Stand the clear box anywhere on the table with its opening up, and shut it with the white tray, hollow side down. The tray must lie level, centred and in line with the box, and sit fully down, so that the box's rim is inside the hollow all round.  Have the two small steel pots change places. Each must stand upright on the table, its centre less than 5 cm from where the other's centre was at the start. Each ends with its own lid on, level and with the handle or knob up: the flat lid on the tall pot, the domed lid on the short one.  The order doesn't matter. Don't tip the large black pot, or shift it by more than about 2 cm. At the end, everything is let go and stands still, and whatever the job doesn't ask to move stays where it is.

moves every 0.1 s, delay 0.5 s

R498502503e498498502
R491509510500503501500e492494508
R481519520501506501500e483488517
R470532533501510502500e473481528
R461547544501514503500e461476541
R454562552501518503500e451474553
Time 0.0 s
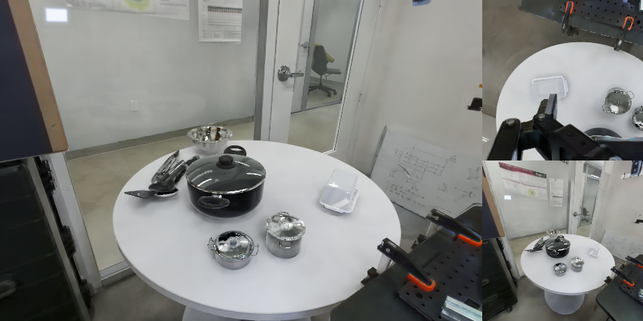C526 R572493370526596507436522427082e643438286

R450576557500521504500e443475564
R449590557499524505500e437479574
R450601555498526505500e434486582
R453610549497527506500e434496588
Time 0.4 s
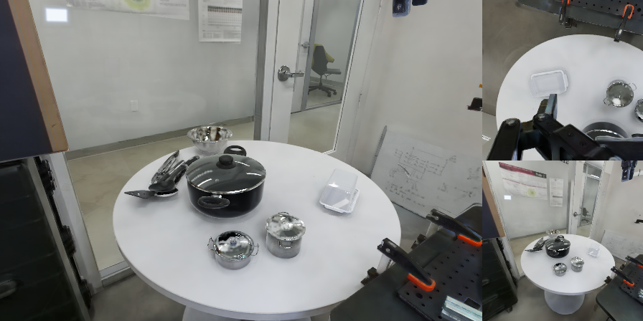C526 R566499375524597507432522430082e639436291

R457616541497529507500e437506592
R462618532496530507500e442516592
R468616524495530507500e447525590
R474611515495530507500e453532584
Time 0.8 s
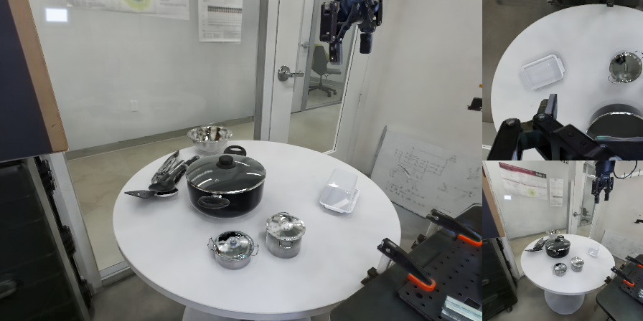C526 R553521391519598504418518445082e625429307

R478602509495528507500e461536578
R482590504495526506500e468538569
R484575501495523505500e475536557
R487557500496519504500e482531545
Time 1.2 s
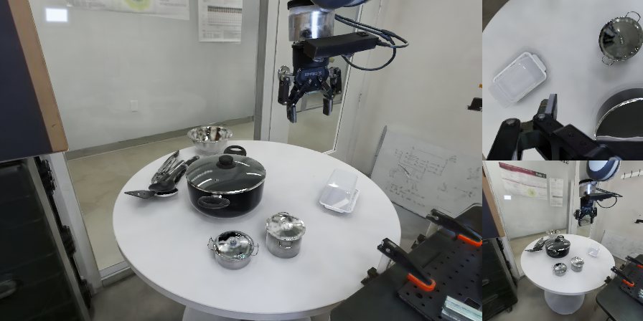C526 R541555403512599498405510469082e608430332

R489537501497514503500e489523530
R491518503499509502500e495513517
R492505504500505502500
R493498504500503501500
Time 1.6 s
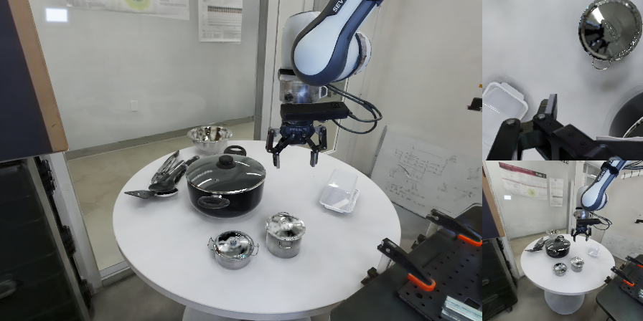C526 R537586404504600491400503495082e596439353

R495497503
R496497503
R497498503
R498498502
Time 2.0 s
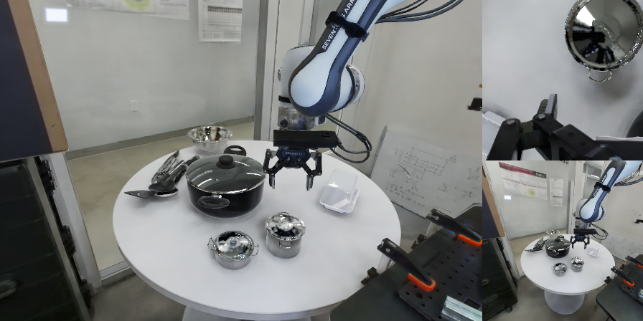C526 R536599403500599488400501507082e592446363

hold
hold
hold
hold
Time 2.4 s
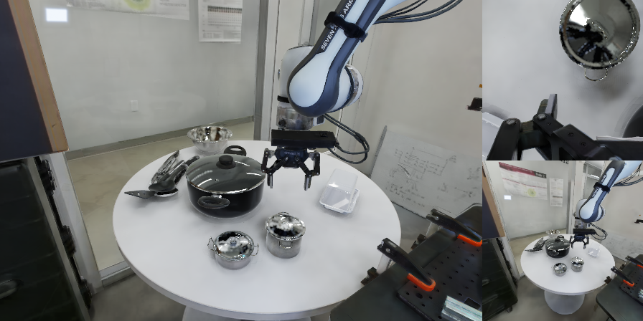C526 R534599403499599488400500508082e592446363

hold
hold
hold
hold
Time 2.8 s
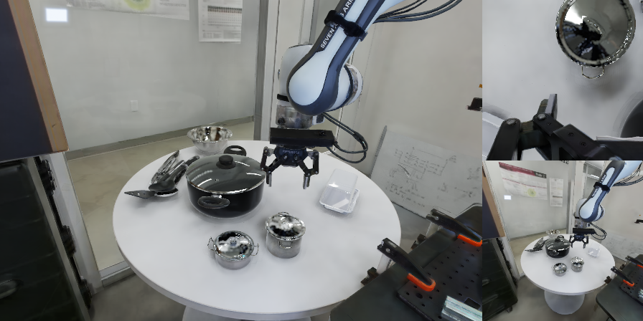C526 R534599404498599488400500510082e592446363

hold
R499515498500499500475
R497529496500498500475
R495537495500497501479
R494541496501498501488
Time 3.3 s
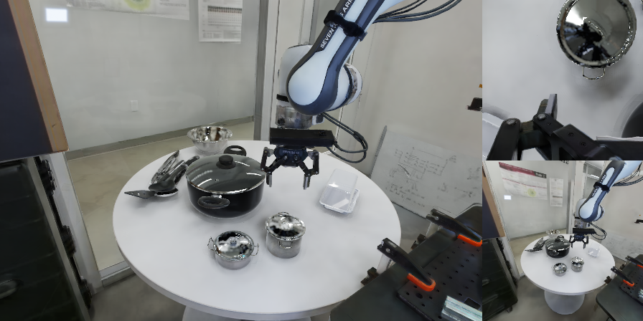C526 R534599404499599488400500509082e592446364

R494538498
R495532500
R495525502
R495520503503499501500
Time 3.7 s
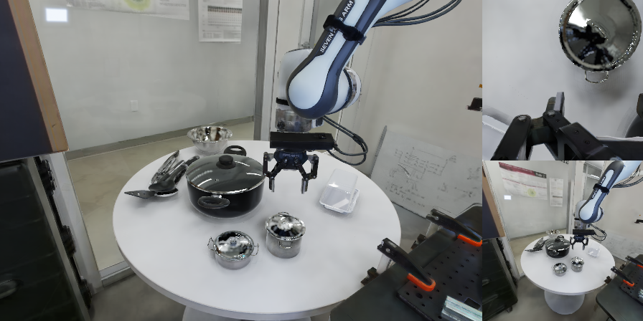C526 R534602402500599487400501508066e591448365

R496515504503499501500
R497512504503500501500
R498511504503500501500
R498510504503500501500
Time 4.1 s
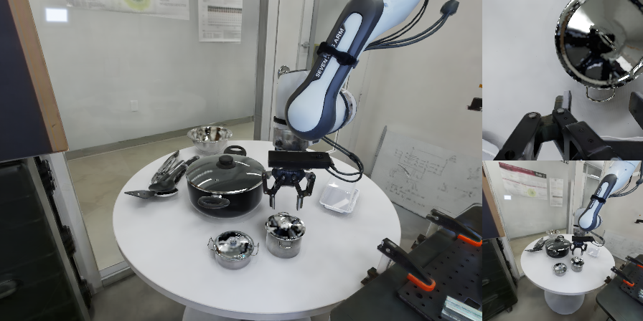C526 R534612400500599485400501507058e588454371

R498511503503500501500
R498511503503500501500
R499509503503500501500
R499506504503500501500
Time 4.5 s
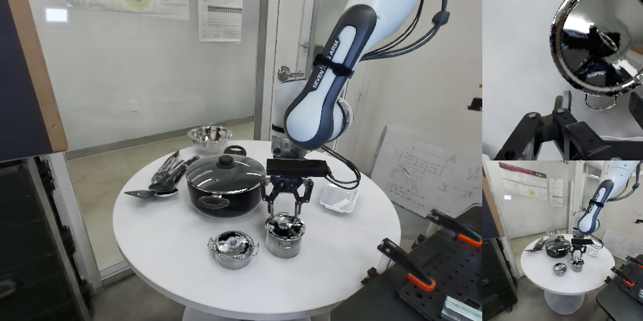C526 R533617400500599485400501506058e586457373

R499503504503499501500
R499502504503499500500
R499501504503499500460
R499501504503500500460
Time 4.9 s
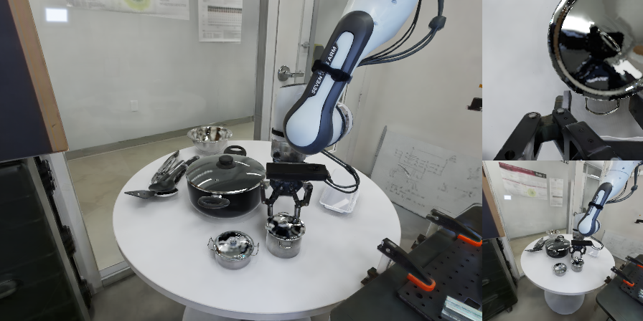C526 R533619400500599485400501507058e585459374

R499501503503500501460
R499501501502500501460
R501501500501500500463
R502500499500500500469
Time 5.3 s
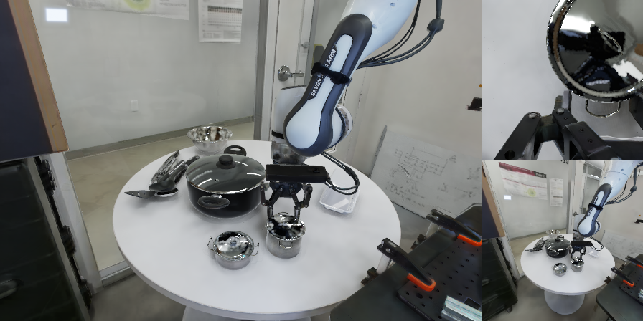C526 R533620400500599485400501506056e584460374

R502500499500500500469
R502500499500500500469
R502500499
R502500499
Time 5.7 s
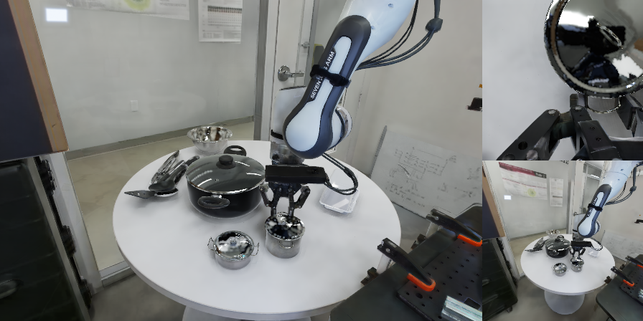C526 R532620401499599488400500506032e583460373

R502500499
R502500499
R502500499
R502500499
R502500499
R502500499
R502500499
R502500499
R502500499
R502500499
R501486502500502500490
R500472506500503500490
R498451516500507500490
R497431524499510500490
R500425530498513499490
R502427534498516500490
R508445536497519500490
R513463536497521500490
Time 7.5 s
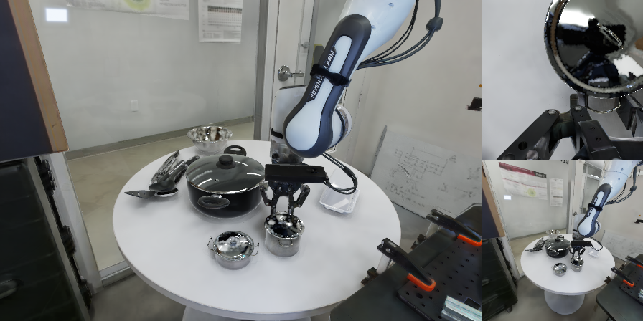C526 R532619402499599489400500507032e584459372

R512479527496517500490
R515495526496516500490
R516506526496517500490
R512509521496514500490
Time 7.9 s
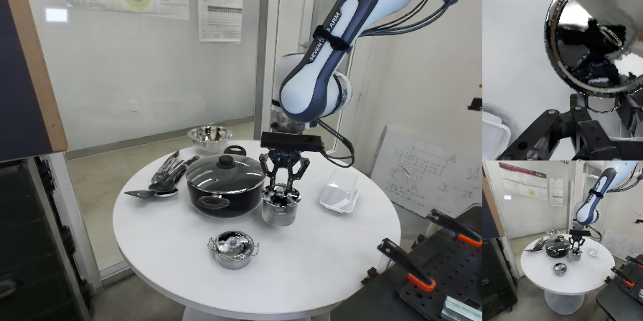C526 R532602413497600491402499520032e589451368

R512520519496513501490
R511529517497512501490
R511534516497511502490
R510537515498510502490
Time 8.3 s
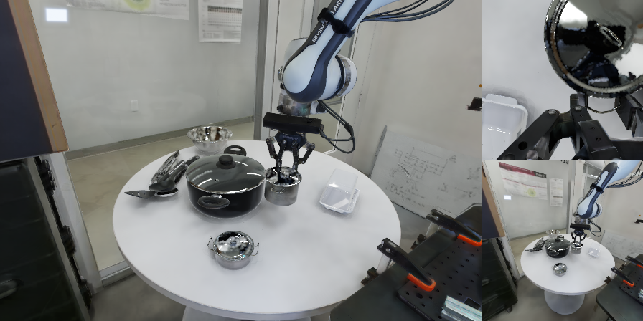C526 R537596423496600492407499537032e593448367

R507534513498508502490
R504528512498507502490
R501522510498506503490
R499517510499505503490
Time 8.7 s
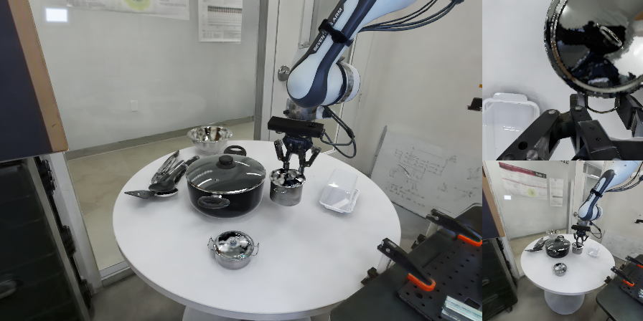C526 R543602428496600491412501548032e593452371

R497510508499504503490
R496508507499503502490
R495506505499503502490
R494506505499503502490
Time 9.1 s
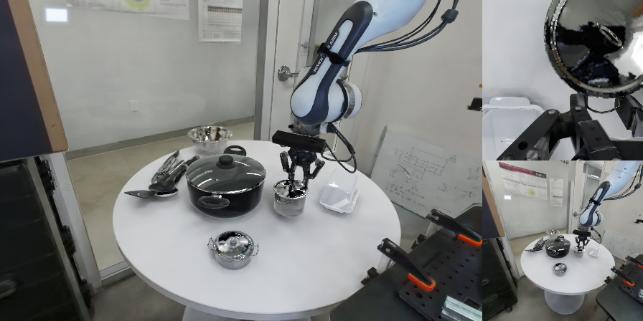C526 R548613430496599491416501554032e592458377

R495505505498503502490
R494506504498502502490
R494507505499502502490
R494507504
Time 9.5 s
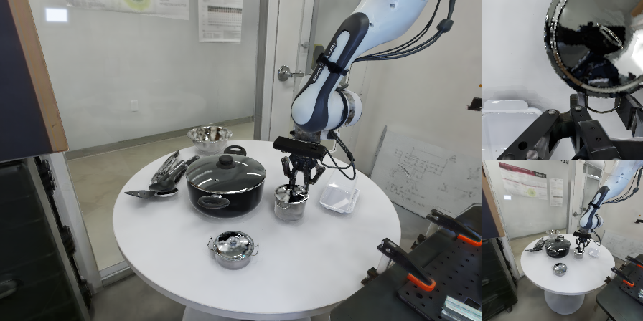C526 R549617431495599491417501556032e592461380

R495504504
R495502504
R495502503
R495502503
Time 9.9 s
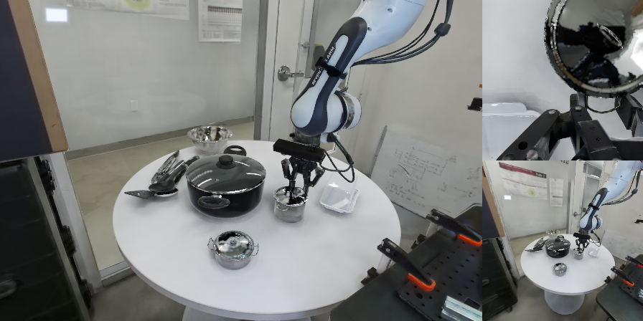C526 R549619431495599491418501557032e592463381

R495502503498501502526
R495502503498501502526
R496502502498500501526
R497501500498500501519
R498499498498499501510
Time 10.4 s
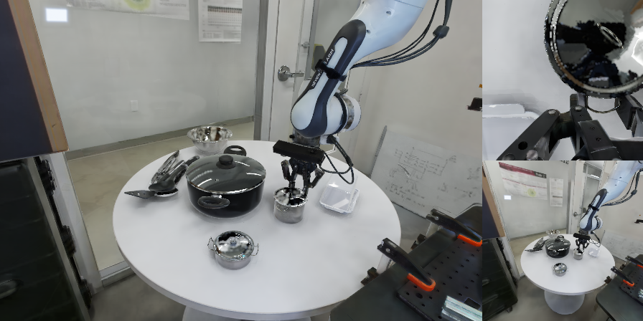C526 R549620432495599491418500557032e591464381

R499497497
R501497498
R502497498
R501497499
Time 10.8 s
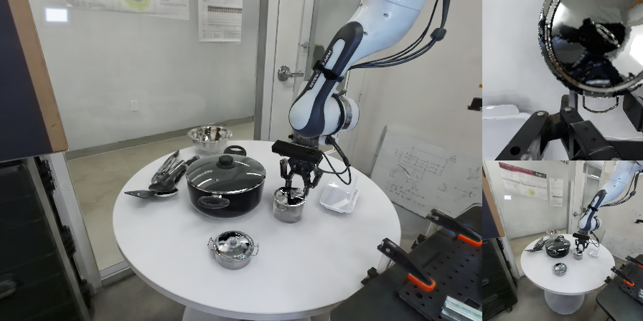C526 R548621433493599491419500559051e591465382

R501497499
R500497499
R501497499
R501497499
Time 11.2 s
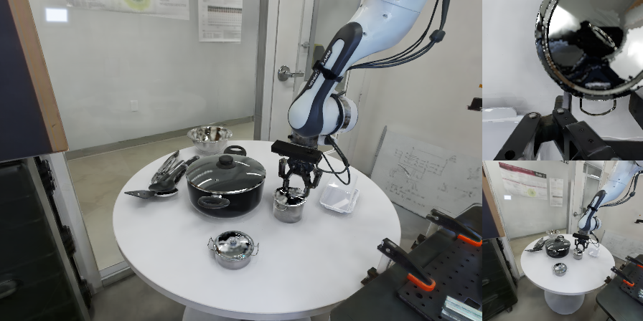C526 R547621433492599490419500558058e592465383

R501497499
R501498499
R501498499
R501499498
R501500498
R501500498
R501500498
